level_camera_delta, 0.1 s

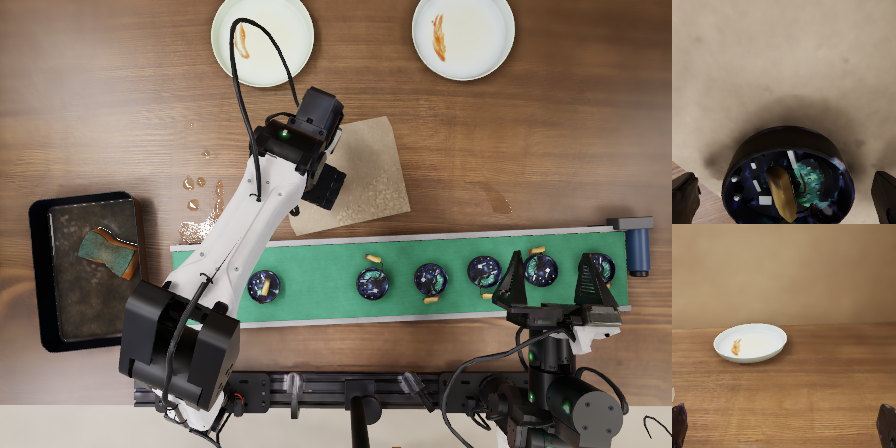R 297 563 -44, 4 5 100, 100 1 -4, 94. L -56 724 83, -1 100 -2, 92 0 -40, 82. Camera 749, 0 100 1, 100 0 0

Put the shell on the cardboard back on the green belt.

R500500500 L500500500500500500498
